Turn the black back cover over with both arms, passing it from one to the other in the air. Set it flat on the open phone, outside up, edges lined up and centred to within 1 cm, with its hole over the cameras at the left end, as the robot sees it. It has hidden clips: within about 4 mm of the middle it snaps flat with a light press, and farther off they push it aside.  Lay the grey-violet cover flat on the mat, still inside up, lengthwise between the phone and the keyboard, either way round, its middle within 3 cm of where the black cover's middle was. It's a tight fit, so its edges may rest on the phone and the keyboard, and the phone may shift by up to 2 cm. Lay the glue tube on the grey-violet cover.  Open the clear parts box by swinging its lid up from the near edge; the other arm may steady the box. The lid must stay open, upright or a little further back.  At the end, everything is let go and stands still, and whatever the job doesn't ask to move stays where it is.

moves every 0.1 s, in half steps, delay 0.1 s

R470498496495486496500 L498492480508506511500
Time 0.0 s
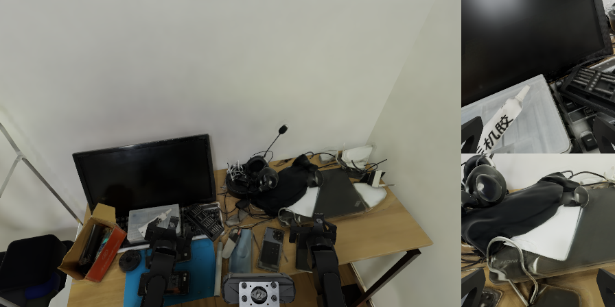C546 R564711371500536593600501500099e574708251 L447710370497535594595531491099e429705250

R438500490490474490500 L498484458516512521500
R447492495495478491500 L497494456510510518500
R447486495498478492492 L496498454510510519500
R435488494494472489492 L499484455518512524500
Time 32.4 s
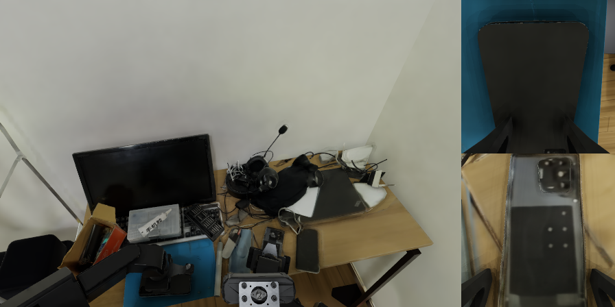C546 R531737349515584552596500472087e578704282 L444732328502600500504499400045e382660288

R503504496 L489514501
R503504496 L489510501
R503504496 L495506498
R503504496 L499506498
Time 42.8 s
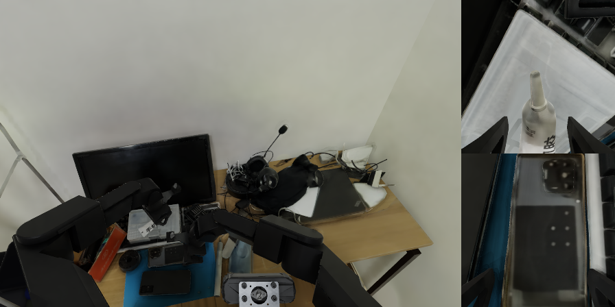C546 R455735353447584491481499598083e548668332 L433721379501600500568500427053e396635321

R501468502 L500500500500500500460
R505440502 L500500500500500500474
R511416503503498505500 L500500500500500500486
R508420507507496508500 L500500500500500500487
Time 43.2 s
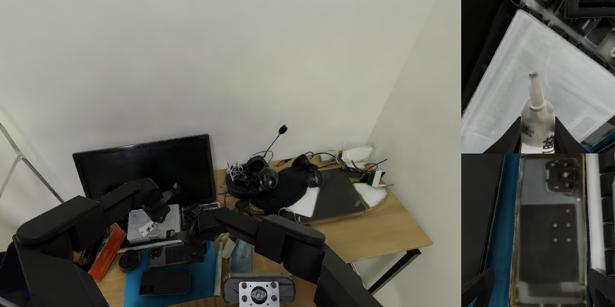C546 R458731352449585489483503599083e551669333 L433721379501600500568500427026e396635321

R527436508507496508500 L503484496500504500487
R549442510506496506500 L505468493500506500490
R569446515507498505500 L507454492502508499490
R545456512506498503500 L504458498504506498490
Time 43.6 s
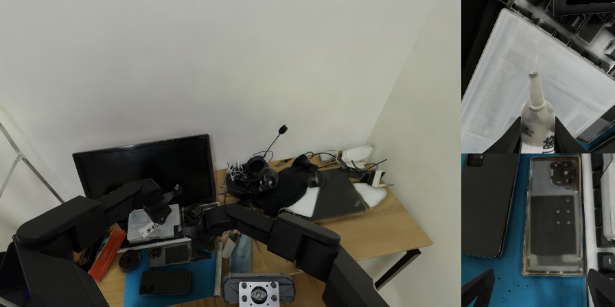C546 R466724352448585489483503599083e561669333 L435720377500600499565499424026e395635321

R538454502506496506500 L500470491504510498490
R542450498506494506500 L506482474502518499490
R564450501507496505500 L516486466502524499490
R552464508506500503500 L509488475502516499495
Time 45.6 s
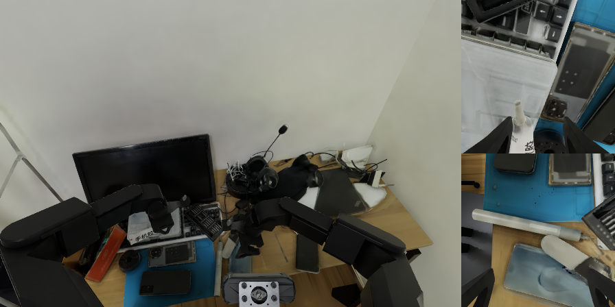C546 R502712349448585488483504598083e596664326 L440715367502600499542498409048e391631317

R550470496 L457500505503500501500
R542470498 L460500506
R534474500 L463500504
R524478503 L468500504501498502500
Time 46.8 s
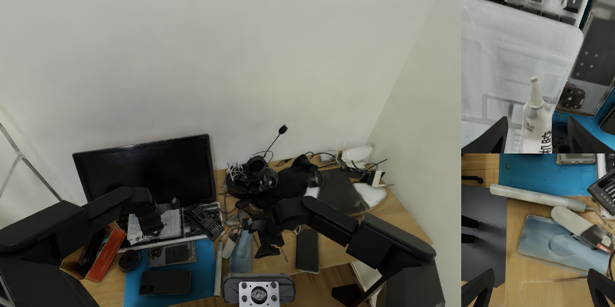C546 R515707347448585488482503598083e608659321 L431718368502600501540500409053e389631315

R498494505 L496514497
R500494504 L500508500
R499496503 L500504500
L498504501
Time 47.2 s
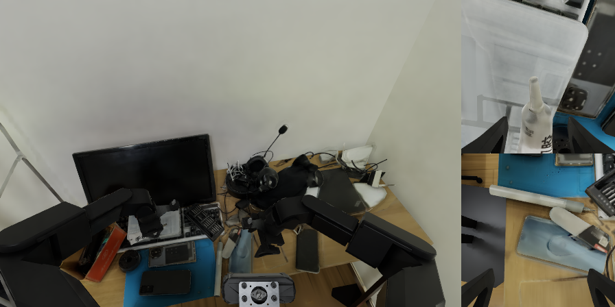C546 R515707348448584488482502598083e608659321 L431720367502600501541500409053e389632315

L498504501
L498504501
L500504500
hold
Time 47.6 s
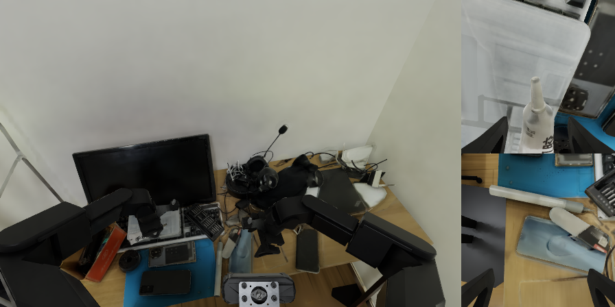C546 R515706348448584488482502598083e608659321 L431720368502600501541500409053e389632315

hold
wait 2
L500504500500500500489
L500508500500500500489
L500506500500500500464
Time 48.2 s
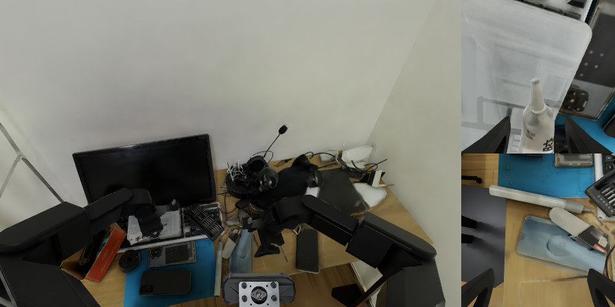C546 R515706348448584489482502598083e608659321 L431721368502600501541500409045e390632315

L499502498501500502471
L500500500501500502484
L500500500500500500488
L500500500500500500488
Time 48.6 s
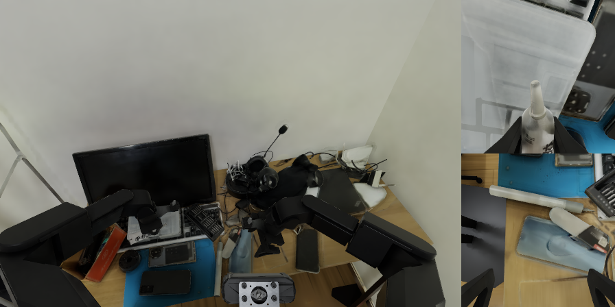C546 R515706348448584488482502598083e608659321 L430721368501600501541501409025e390632315

L501498497500500500488
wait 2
L508474493500504500490
L514450488500506500490
L539458476501516497490
L547470473504520498490
L556488461504524498490
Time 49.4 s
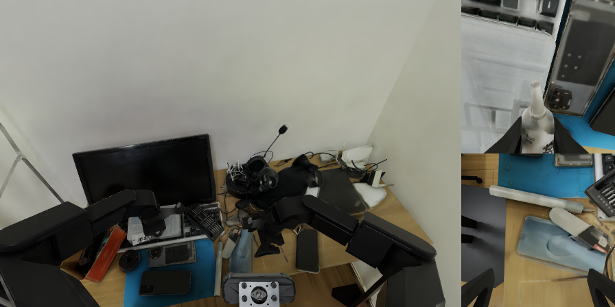C546 R515706348448584488482502598083e608659321 L436718363501600499534499406025e389631315

L540494469502518499490
L540508469499516498490
L543524465500518500490
L554530457499520498490
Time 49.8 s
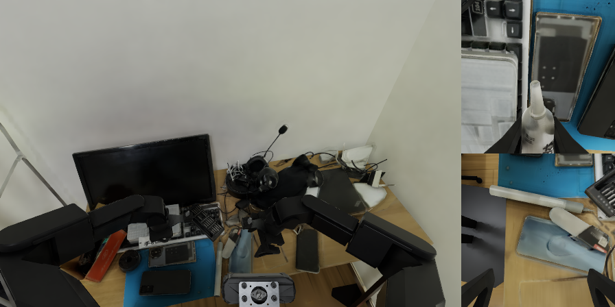C546 R515706348448584488482502598083e608659321 L443718358500600501523501403025e390632315

L545538469498514496490e515538506
L519538490499506498490e513534502
L504540498
L499528510
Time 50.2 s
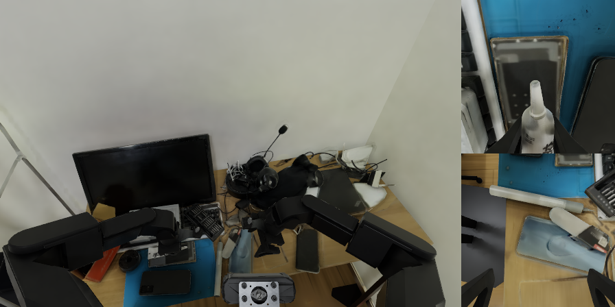C546 R515706348448584488482502598083e608659321 L449726351501600499514499401025e392638316

L499522510
L498518505
L498514505
L498514505
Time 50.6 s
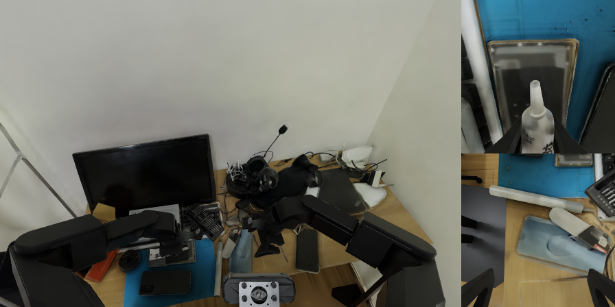C546 R515706348448584488482502598083e608659321 L449730352501600500515500401025e394641317

L501516506
L500516504
L499516503
L497510504
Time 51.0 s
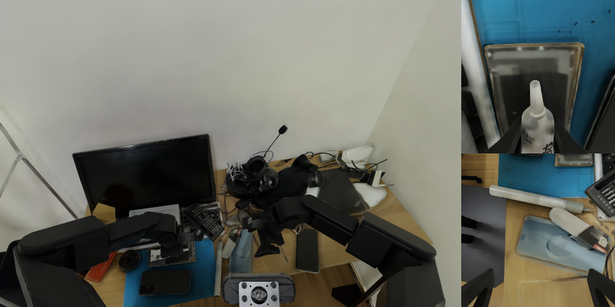C546 R515706348448584488482502598083e608659321 L450733352501600500515500401025e394642317

L497504504
L498500505
L498500505
L498500505
L500500504
L500498504
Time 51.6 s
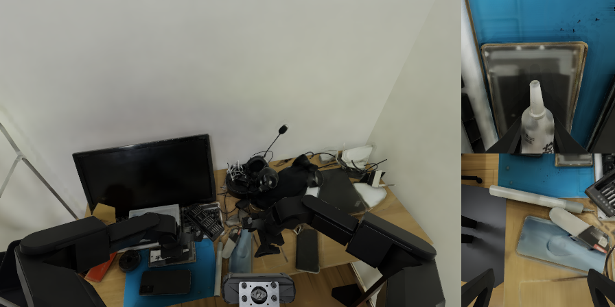C546 R515706348448584488482502598083e608659321 L449734353501600500515500401025e395643317

hold
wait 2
L499498503500500500524
L501498502500500500524
L501498502500500500518
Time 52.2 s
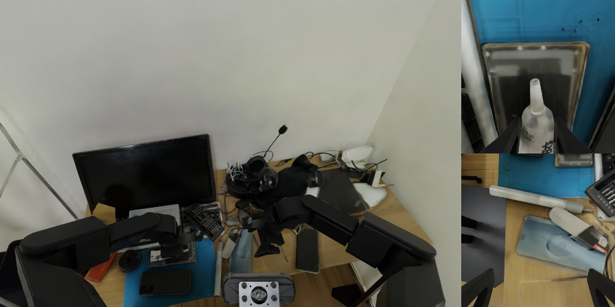C546 R515706348448584488482502598083e608659321 L449734353501600500515500401038e395643318

hold
hold
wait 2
L500474500
L500448500
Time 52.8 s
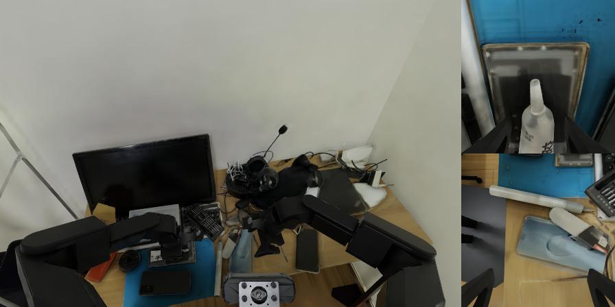C546 R515706348448584488482502598083e608659321 L449734353500600500515500401047e394642317

L483448511519500501500
L460462522536500503500
L443476508537498505500
L448480505537498505500
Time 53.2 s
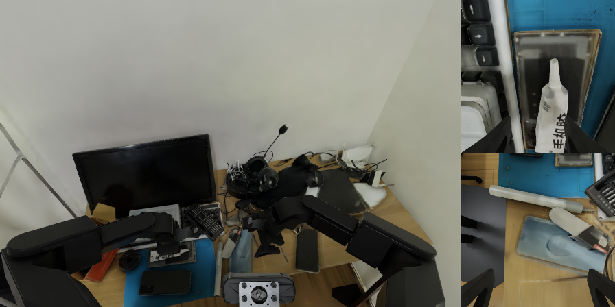C546 R515706348448584488482502598083e608659321 L447727356498599512514512402047e391639315

L457486496534498504500
L454486495534498504500
L452484499537498505500
L452488499534498504500
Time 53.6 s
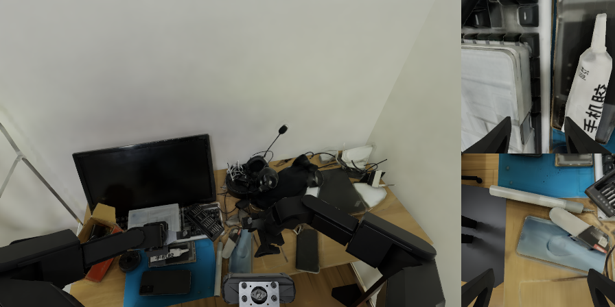C546 R515706348448584488482502598083e608659321 L437723361493590544514545412047e384638306

L469496489517498502500
L475502488518498504500e486516469
L481500499532500505500e489526467
L482514487532496505500
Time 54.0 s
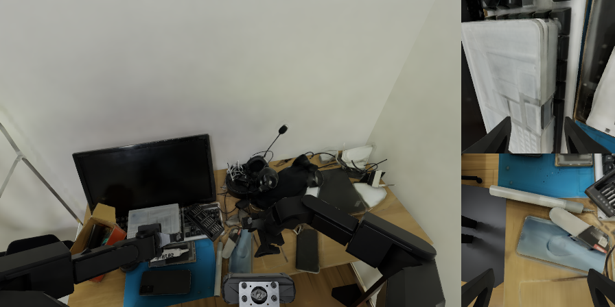C546 R515706348448584488482502598083e608659321 L432720364491577563512564424047e381640300

L485518485532498505500
L492522493526500506500
L487526498517498507500
L494518506511498503500
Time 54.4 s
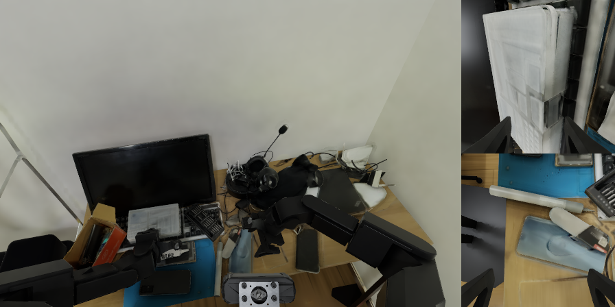C546 R515706348448584488482502598083e608659321 L430721364488560579511580441047e381646296

L496512505
L494508506
L492504511
L494502515
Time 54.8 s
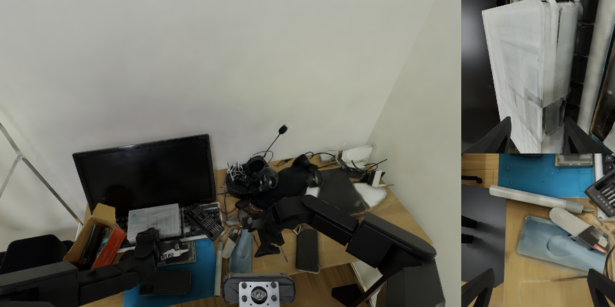C546 R515706348448584488482502598083e608659321 L429723366486557581510582444047e382648297

L496500514
L497498511
L498494508
L498494508
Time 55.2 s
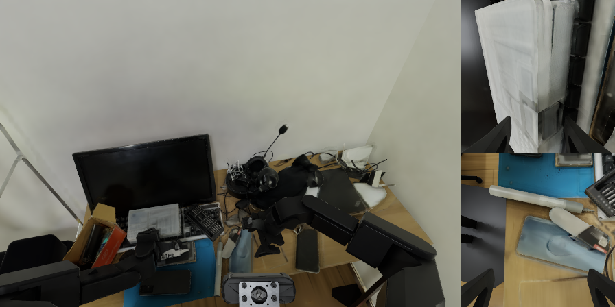C546 R515706348448584488482502598083e608659321 L429724366486558581509582443047e382649298

L498494505
L498494505
L498494505
L498496505
L499498503
hold
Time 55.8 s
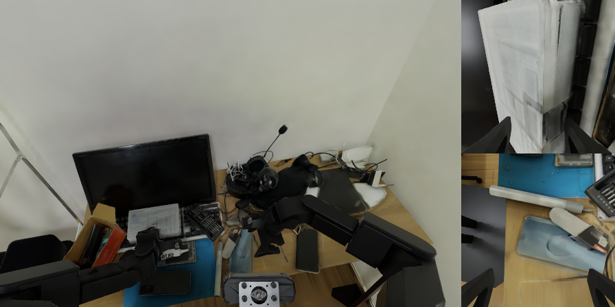C546 R515706348448584488482502598083e608659321 L429724367486557581509582443047e382648298

hold
L498486501
L500474500
L499458498
L500450496504502500500
L491436500510500501500
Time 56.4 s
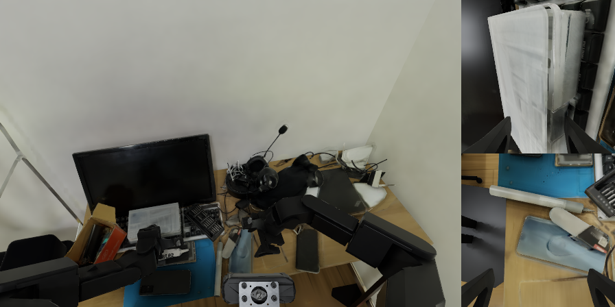C546 R515706348448584488482502598083e608659321 L430720367487558581509582443047e382647298

L491428505514500501500
L492418515518500504500
L491418521520500503500
L490422533520500503500
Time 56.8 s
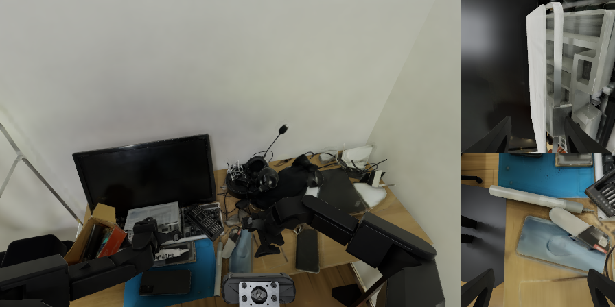C546 R515706348448584488482502598083e608659321 L430708369486551585509586450047e379642296

L486428537520500503500
L485434547521500505500
L479442554521500505500e499498498
L475456563522498506500e505508504
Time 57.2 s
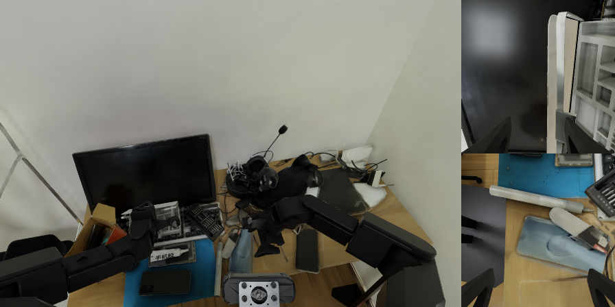C546 R515706348448584488482502598083e608659321 L429695377487539591507592461047e379639297

L473470567521496505500
L485496565514498504500
L486500567511498503500
L484498563509498504500
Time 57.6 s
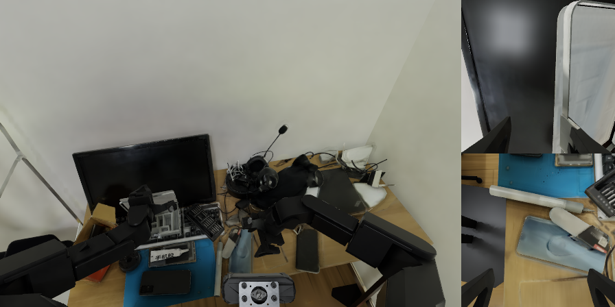C546 R515706348448584488482502598083e608659321 L426690389485529595505596472047e380640299

L481500558506498503500
L492506502
L500510454
L513512445
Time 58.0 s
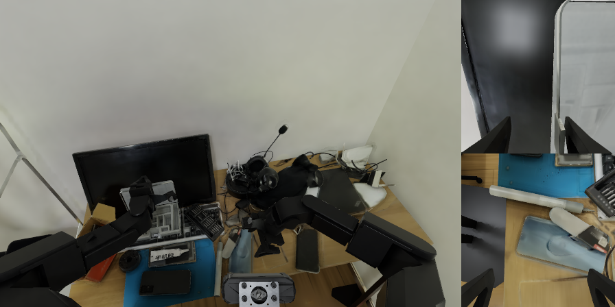C546 R515706348448584488482502598083e608659321 L424689397483523596505597478047e383642303

L507516433493502499500
L502506433492502502500
L507500433494504501500
L505506454e485502472
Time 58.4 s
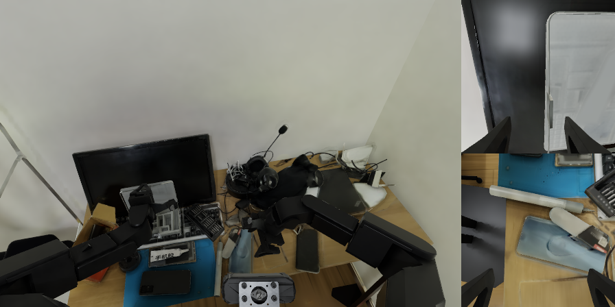C546 R515706348448584488482502598083e608659321 L426688388484525596506597476047e380641299

L506508460494502501500e488502474
L501500463494500501500
L500490466
L497492470496500500500
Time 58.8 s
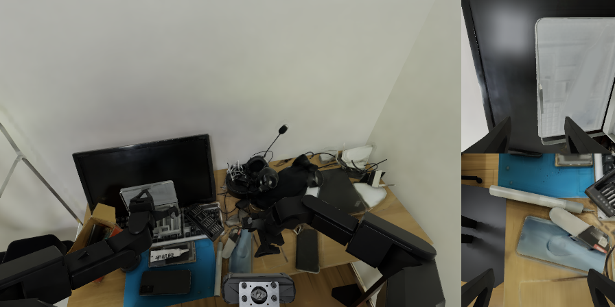C546 R515706348448584488482502598083e608659321 L428688382485528595505596473047e378641296

L496498472
L496496475
L494496476496500500500
L495498473
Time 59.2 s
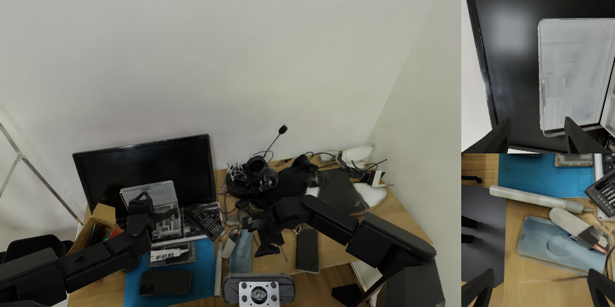C546 R515706348448584488482502598083e608659321 L429687379485529595505596472047e377639294

L495496478
L496500484
L493502488
L492504489
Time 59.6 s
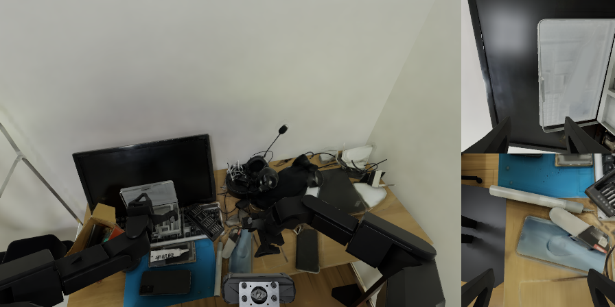C546 R515706348448584488482502598083e608659321 L429686377485530594506595471047e377638293

L492504489
L493504488
L494506489
L499506494
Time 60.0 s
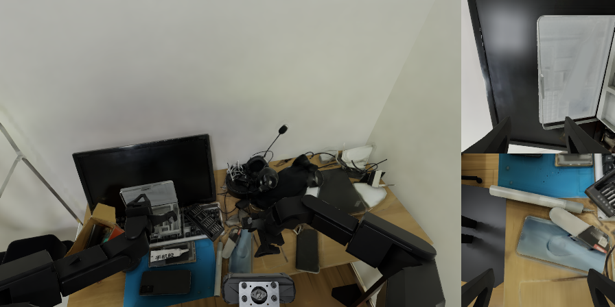C546 R515706348448584488482502598083e608659321 L428686376485530594506595470047e376638292

L499504498
hold
hold
hold
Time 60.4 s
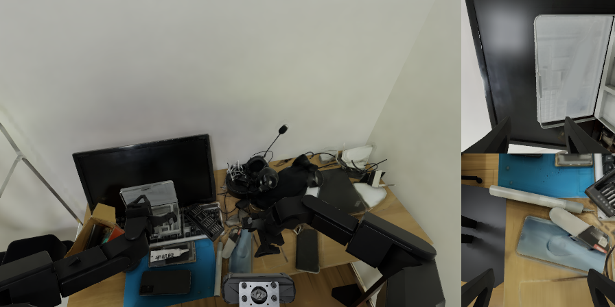C546 R515706348448584488482502598083e608659321 L428686376485531594506595470047e376638292

hold
hold
hold
hold
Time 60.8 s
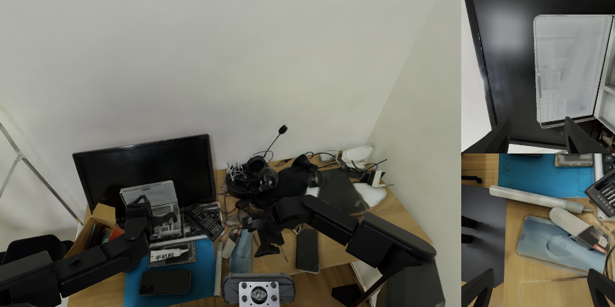C546 R515706348448584488482502598083e608659321 L428687376485531594506595470047e376638292

hold
hold
hold
hold
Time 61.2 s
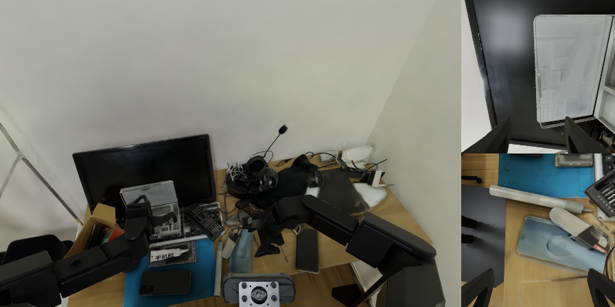C546 R515706348448584488482502598083e608659321 L428687376485531594506595470047e376638292

done
